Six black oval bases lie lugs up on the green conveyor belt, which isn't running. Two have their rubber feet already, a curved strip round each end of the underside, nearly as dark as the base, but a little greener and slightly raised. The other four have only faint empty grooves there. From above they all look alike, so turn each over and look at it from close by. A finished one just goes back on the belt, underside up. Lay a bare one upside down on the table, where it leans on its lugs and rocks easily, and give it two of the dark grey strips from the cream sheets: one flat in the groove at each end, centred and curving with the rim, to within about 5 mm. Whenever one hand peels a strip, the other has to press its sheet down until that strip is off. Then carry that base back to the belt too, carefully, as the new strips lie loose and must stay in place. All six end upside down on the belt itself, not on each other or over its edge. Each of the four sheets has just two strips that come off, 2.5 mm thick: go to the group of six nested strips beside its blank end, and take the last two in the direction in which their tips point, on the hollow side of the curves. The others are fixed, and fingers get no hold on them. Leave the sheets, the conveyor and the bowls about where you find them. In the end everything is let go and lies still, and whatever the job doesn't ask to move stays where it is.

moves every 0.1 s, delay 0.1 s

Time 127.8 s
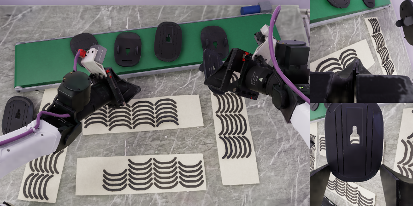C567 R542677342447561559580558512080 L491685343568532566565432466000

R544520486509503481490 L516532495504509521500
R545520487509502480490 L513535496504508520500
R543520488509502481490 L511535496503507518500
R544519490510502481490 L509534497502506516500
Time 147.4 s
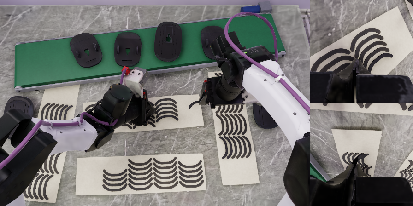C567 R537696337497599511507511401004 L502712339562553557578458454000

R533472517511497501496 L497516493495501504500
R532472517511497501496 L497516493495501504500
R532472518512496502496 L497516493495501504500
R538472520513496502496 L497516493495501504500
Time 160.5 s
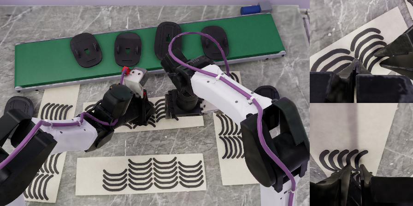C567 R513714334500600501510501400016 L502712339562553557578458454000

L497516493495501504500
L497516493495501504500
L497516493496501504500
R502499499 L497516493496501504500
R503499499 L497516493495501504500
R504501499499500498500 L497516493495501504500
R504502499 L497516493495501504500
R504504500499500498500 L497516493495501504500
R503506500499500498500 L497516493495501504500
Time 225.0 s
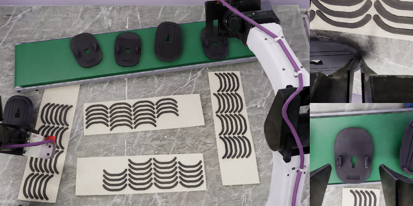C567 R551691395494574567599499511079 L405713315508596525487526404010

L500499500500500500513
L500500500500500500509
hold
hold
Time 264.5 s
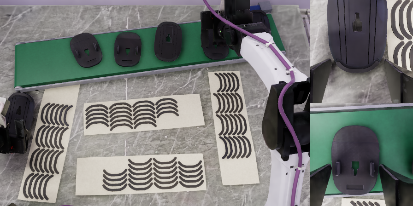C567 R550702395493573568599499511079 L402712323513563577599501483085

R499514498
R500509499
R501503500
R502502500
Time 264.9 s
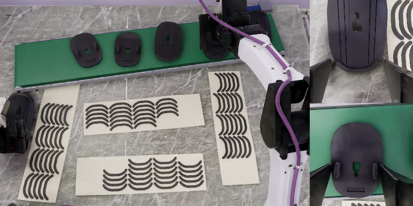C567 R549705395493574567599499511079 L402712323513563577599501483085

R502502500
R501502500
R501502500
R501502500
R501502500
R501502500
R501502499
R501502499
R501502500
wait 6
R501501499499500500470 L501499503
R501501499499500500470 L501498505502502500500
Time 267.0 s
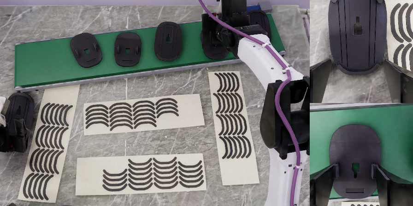C567 R550705395494574567600499510064 L402711324514561578598501482085

R499501498 L501501503
R500501498 L501502501
R499502498 L501502501499501499494
R499502498 L502502500499501499494
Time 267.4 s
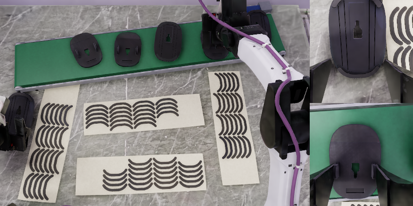C567 R550705395494574567600499510064 L402711325515559579598502481085

R500502498 L501502500499501499493
R500501498
R500498498499499501490 L500501500499500500492
R499494498 L501501500499500500492
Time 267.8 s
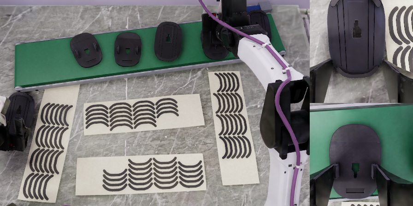C567 R550705395494574567600499510064 L402711325516559579598501480080

R499484499502499501490 L500501500499499500486
R499473499504499502490 L500501500499499500486
R499458499507499502490 L499501499499499500486
R499444500510499503490 L500502499
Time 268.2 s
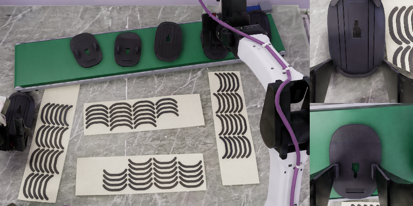C567 R550705395494574567600499510064 L402711325516559579598501480079

R499443500510499503490 L500501499
R497430500512499505490 L499500500
R495422500514499508490
R491421496512500513490 L499496501501499501490
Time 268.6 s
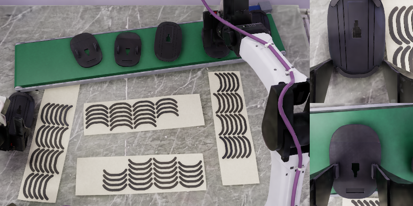C567 R550701395494573568600499510064 L402711325516559579598501480079

R486423493511501518490 L498493501
R481432488507501524490 L498486502502499502490
R477441484504501528490 L498480503503499502490
R474450480501501531490 L498470508502498503490
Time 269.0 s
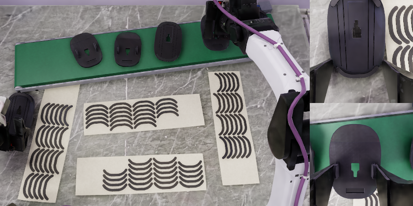C567 R546688393487568572599511508064 L402711324516560579598501480079

R474454477500501533490 L498461515502498504490
R475454478500501534490 L501456523499495503490
R475451480501501535490 L503456526495492502490
R475446485504501534490 L506463529491489500490
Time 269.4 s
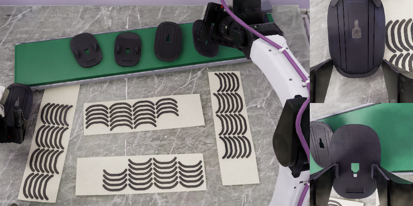C567 R539688386472569567593536502064 L404701329514560579598505479079

R475444487505501533490 L506469531490486499490
R479445490506501528490 L503481525490486499490
R480446491507501526490 L503487525492484498490
R481446491507501526490 L503487530494483499490
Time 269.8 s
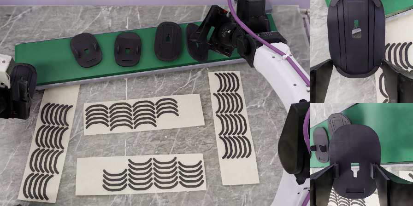C567 R533686382459564565581558495064 L408692340509567574599504484079

R483448490507500525490 L504484533497484499490
R482447490507500526490 L505485539502484499490
R481446489508500527490 L504487541507483499490
R483447490508500525490 L503489537508484500490
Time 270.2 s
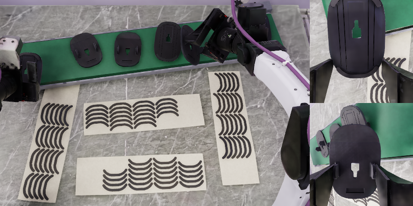C567 R528684378450558565569572489064 L412692348502572569600503494079

R481446488508500527490 L504492543513485500490
R478444488508500529490 L503492547517485501490
R482446490509499524490 L500488541517487501490
R481445489508499526490 L499492538517489500490
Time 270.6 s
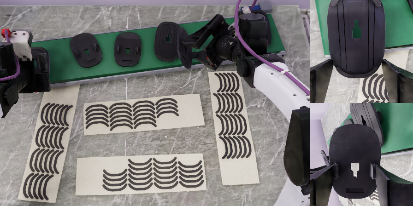C567 R525684375442549565552584483064 L416697356496571570600503503079

R480444488509499526490 L497492533518490500490
R481447486509498523490 L497492529517491500490
R479448485509498523490 L498499521513493500490
R479447486510497523490 L498501515511494500490
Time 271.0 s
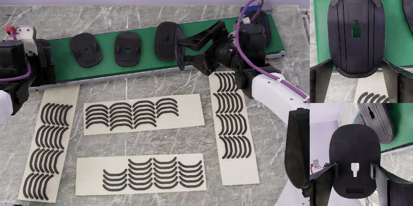C567 R522683373437540567535591478064 L417699364491565576600502509079

R480448485510497523490 L496501512510495500490
R484449488510497519490 L497499510508496500490
R486450489511497517490 L497496509508496500490
R487453490511497515490 L497494508507496500490
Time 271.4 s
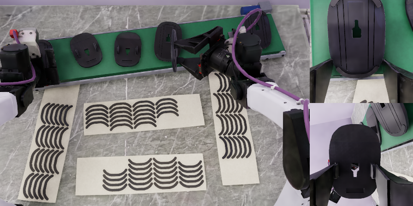C567 R518681370433531568519595476064 L417702365490563577599502511079

R487458488509497515490 L497495507507497500490
R487461487509497514490 L497497505506497500490
R488463488509497513490 L497497505506497500490
R489466489508497512490 L497497505505497500490
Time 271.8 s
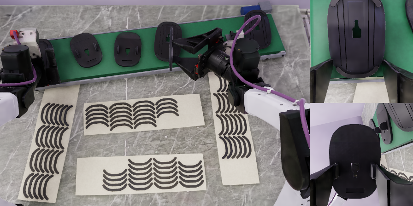C567 R515678369432523569509597477064 L417703366490561578599502511079

R492468491508497509490 L497495505505497500490
R494470493508497507490 L497495504505497500490
R496473493508497505490 L497495504505497500490
R496475493508497504490 L497495504505497500490
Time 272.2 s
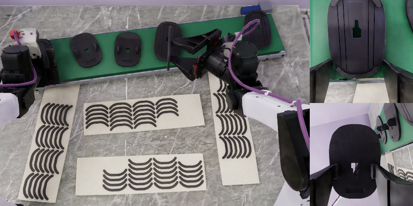C567 R514675368431518570503597478064 L417703366490561579599502511079

R496477493508497503490 L497495503504497500490
R496477493507497503490 L498495503504497500490
R496479494507497502490 L498495503503498500490
R496480494506497502490 L499496502
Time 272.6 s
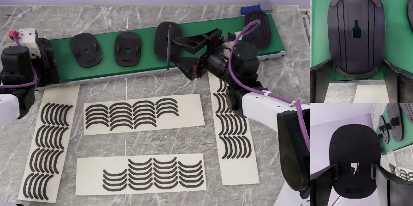C567 R513674368430516570502598480064 L416703367488559580599502513079

R498483496505498501490 L500497501
R499486497504499501490
R500491499
R501498500
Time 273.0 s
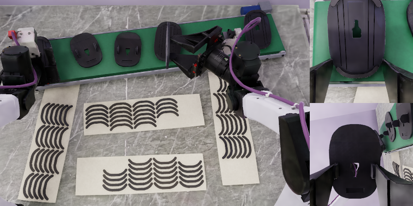C567 R512669367428511569501599485064 L416702367487558581599501515079

R501503501
R501504501
R500504501
R501504501
R501504501
R500504501
R500504501
R500504501
R501504501
R501503501
R500503501
R500503501
R500503500
R500503500
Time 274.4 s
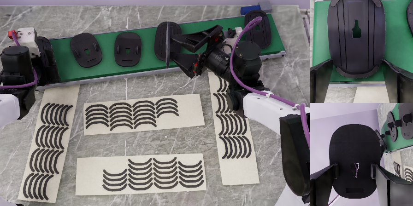C567 R512669366428511569501599485064 L416702367487558581599501514079

R500502500
R500502500
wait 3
L500501500
L500504500499500500490
L500507499
L500509500498500500490
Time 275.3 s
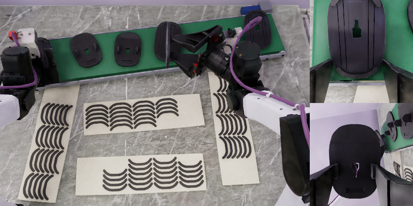C567 R512669366428511569501599485064 L416703367487558580599501514079

L500511499
L500513499497500500490
L500515499496500500490
L500516499496500500490
L500518499495500500490
L500520498495500500490
L500522498494500500490
L500523497494500500490
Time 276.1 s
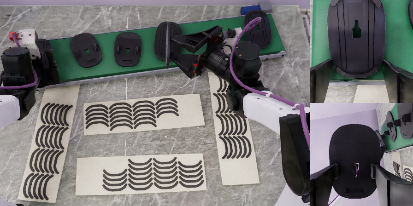C567 R512669366428511568501599485064 L416704366487559580599502514079

L500500500500500500490
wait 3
L500503500499500500505
L500505499
L500505499499500500508
L500505499
L500505499499500500514
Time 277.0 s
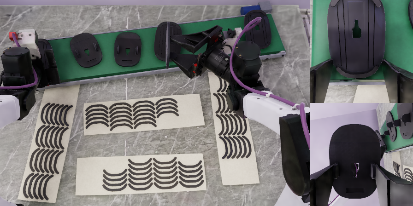C567 R512669366428511568501599485064 L416704366487559580599502514080

L500505499
L500505500
L500504501
L500503501
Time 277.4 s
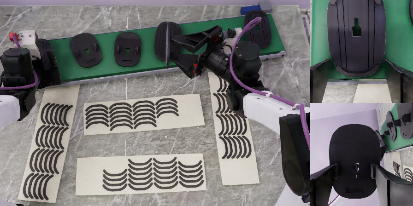C567 R512669366428511568501599485064 L416704366487559580599502514085

L500503501
L500501501
L500498502501500500500
L500490503503500500500
L500482503505500500500
L500472504508500500500
L500463505510500500500
L500451505513500500500
L500445504514500500500
L503442502515500498500
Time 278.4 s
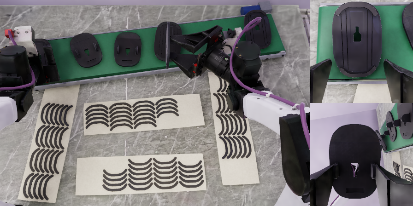C567 R512669366428511568501599485064 L416697367488554584599500515085

L506441501515500497500
L518452498512500490500
L528463495508500484500
L538475493504500478500
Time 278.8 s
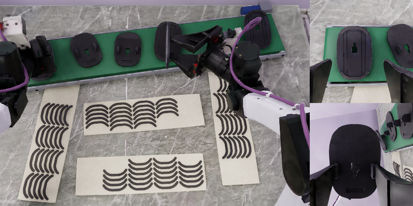C567 R512669366428511568501599485064 L419682367489542590599495514085

L544483492501500473500
L533486494501499478500
L534485494501499477500
L536483494502499475500
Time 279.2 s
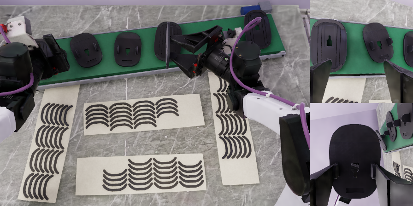C567 R512669366428511568501599485064 L430680365498543590596476514085

L530482495502499479500
L535482494502500477500
L537484493501499475500
L530486494501500479500
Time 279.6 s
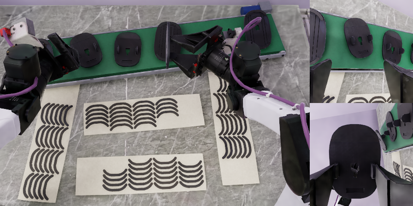C567 R512669366428511568501599485064 L440677363506542590589458514085

L534486492501500477500
L536485492501499475500
L530487493501499479500
L534485493502500477500
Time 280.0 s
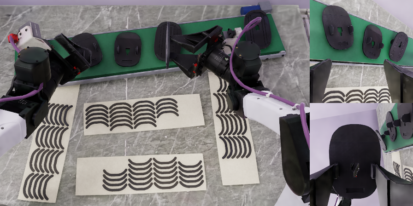C567 R512669366428511568501599485064 L450677361514542590579441515085

L535483494503499475500
L528484495503499479500
L534483495503500477500
L535482496503499475500
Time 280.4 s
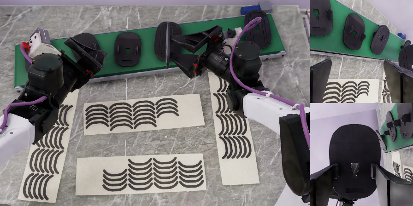C567 R512669366428511568501599485064 L460675358522539589567427516085

L528485497503499479500
L532487496502499477500
L534489497501498475500
L527492499501498480500
